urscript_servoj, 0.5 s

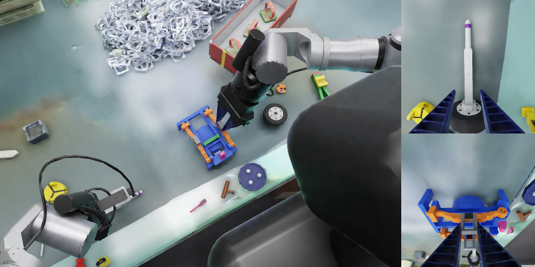R joints -59 -50 61 -94 -83 62 45, 363 -65 85, -1 35 -94, -100 -8 -1, 26. L joints -37 89 -66 -115 64 41 129, 305 341 52, 20 -13 -97, -98 -4 -20, 43. Camera 92 151 918, 31 -17 -94, -48 -88 0
servoj([-1.0333, -0.8695, 1.0621, -1.6352, -1.4459, 1.0873, 0.7911]) # right
rq_move(191) # right
servoj([-0.6530, 1.5532, -1.1604, -2.0028, 1.1105, 0.7074, 2.2528]) # left
rq_move(148) # left

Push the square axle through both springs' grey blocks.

rq_move(255) # right
servoj([-0.6356, 1.5051, -1.1724, -1.9519, 1.0770, 0.6765, 2.2525]) # left
